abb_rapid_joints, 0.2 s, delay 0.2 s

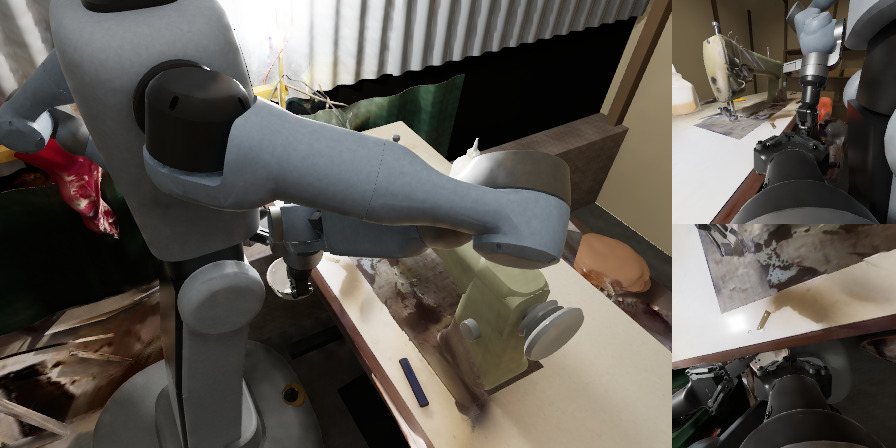R joints -163 -56 73 129 153 29 37, 151 -37 -56, 0 30 -96, -21 -93 -29, 3. L joints 105 -67 -26 -112 -1 -18 49, 183 5 7, 37 -90 -25, -93 -38 0, 0. Camera -67 -675 754, 32 66 -67, 90 -44 0
T_ROB_R: MoveAbsJ [-162.6,-56.0,72.6,129.4,152.8,28.9,36.7], vmax, fine, tool0;
T_ROB_R: g_MoveTo 2.9;
T_ROB_L: MoveAbsJ [105.2,-66.8,-25.5,-111.5,-1.3,-18.0,48.8], vmax, fine, tool0;
T_ROB_L: g_MoveTo 0.0;

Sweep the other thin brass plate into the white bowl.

T_ROB_R: MoveAbsJ [-161.8,-54.7,71.5,129.6,152.4,28.0,35.9], vmax, fine, tool0;
T_ROB_R: g_MoveTo 0.0;
T_ROB_L: MoveAbsJ [101.6,-66.4,-24.7,-113.9,-1.9,-11.9,50.2], vmax, fine, tool0;
